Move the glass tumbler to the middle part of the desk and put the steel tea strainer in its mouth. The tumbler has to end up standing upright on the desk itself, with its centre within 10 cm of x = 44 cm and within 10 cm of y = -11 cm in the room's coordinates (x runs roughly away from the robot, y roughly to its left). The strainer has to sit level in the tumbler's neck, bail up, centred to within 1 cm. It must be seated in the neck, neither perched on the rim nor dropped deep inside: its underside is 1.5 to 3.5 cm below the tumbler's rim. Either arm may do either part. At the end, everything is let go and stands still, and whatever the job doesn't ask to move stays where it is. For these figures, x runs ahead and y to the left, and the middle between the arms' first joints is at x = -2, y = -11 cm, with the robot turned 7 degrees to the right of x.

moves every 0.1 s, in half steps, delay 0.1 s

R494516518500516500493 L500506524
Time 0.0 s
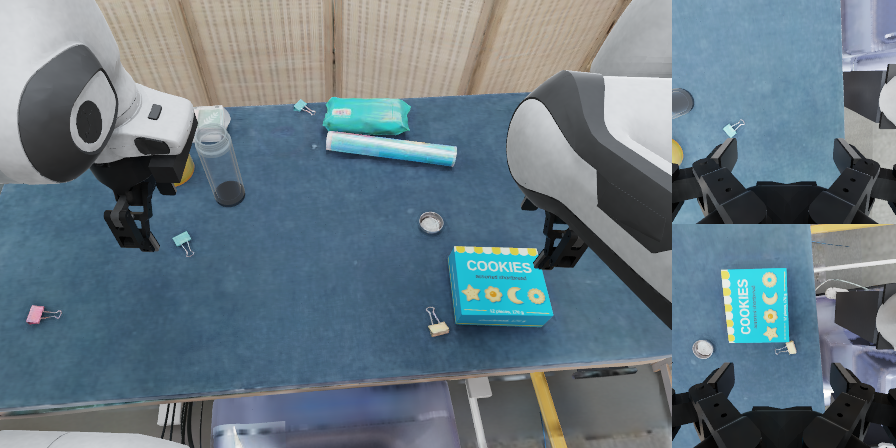C556 R568628328500600499494499400085e563544211 L442629334501600498497498400085e438544218

R489532533500532500493 L500512548
R483552553500540500483 L499520576
R481570563496542500488 L500530596
R480578567494540499491 L499534604
R480582571494540501487 L499538610
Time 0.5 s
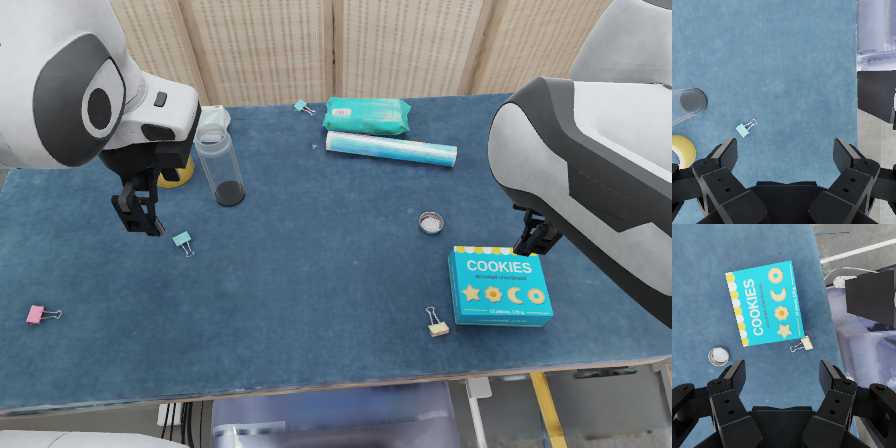C556 R566633335500600502477502403066e562542217 L442630343501600501497501400085e439541225

R480580575494540501488 L498538612
R479576579496540502491 L496538614
R479576581496540502487 L496538614498500502500
R477576582496540502487 L496538616
R477576582494540501491 L494538614
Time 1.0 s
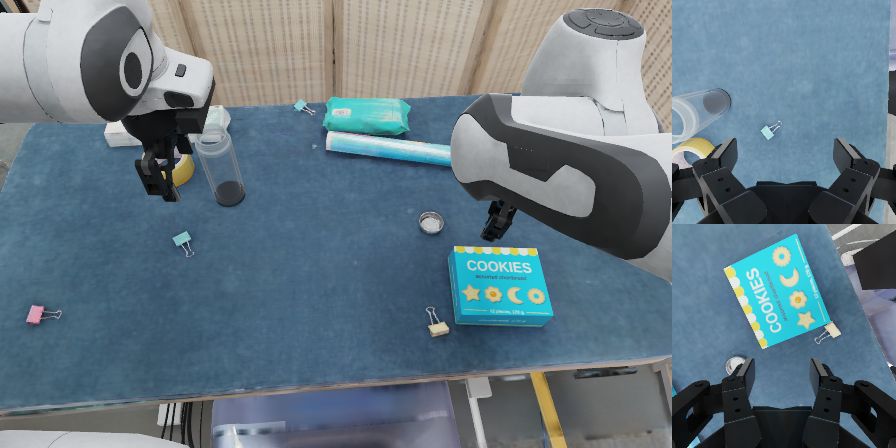C556 R562647348501600502453502412041e561537238 L443635362501600501497501400085e439536247

R475578582494540501487 L494536614
R477578584496540502488 L494536616
R479580584496540502488 L494538616
R487560563496528502500 L492532588
R489562563496528500500 L492532588
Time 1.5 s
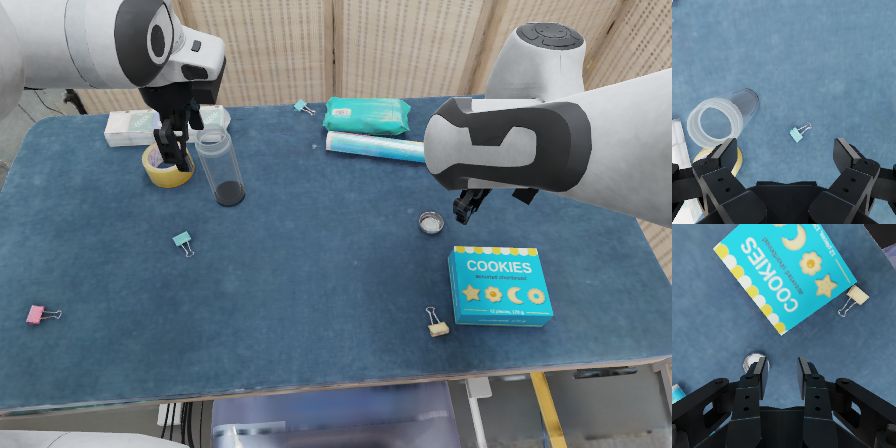C556 R558658359500600502435501424028e562536256 L443639378501600500497500400085e440536264

R488564567496530498500 L492532592
R486570573496534498500 L491532600
R482580575496536498500 L491532600
R482582573496534500500 L492532590
R484578565498532500500 L494530576
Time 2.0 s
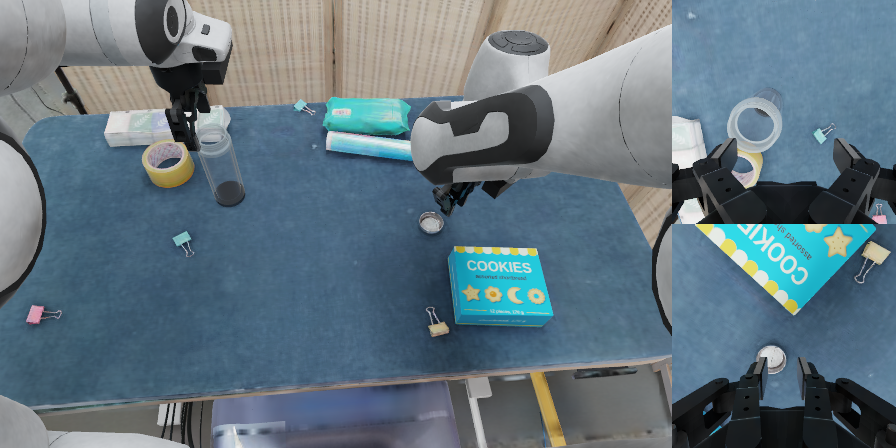C556 R555667370500600501422501438028e563539271 L443642392501600500497500400085e440539278

R485568555498528500500 L493526562
R489550539498518498500 L494520544
R491542531498518498500 L493514530
R494536528498518498500 L492510517
R496534526498518498500 L493508511
